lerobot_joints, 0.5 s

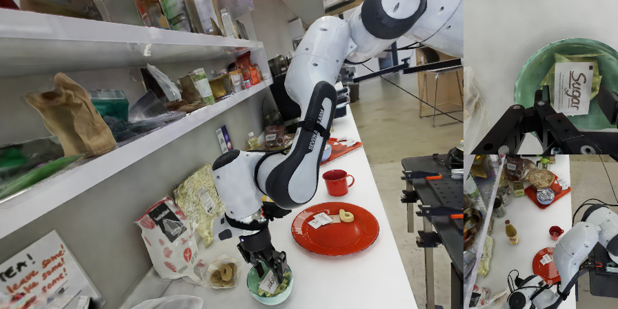R joints 12 50 22 -92 -24 136 -29, 584 354 54, 0 0 -100, -96 27 0, 54. Camera 346 746 537, 48 -83 -29, -87 -40 -31
{"j1.pos": 11.9, "j2.pos": 50.3, "j3.pos": 22.0, "j4.pos": -91.7, "j5.pos": -24.5, "j6.pos": 135.8, "j7.pos": -29.1, "grip.pos": 62}

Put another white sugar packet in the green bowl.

{"j1.pos": 6.4, "j2.pos": 41.5, "j3.pos": 24.3, "j4.pos": -101.8, "j5.pos": -23.7, "j6.pos": 136.6, "j7.pos": -40.2, "grip.pos": 62}
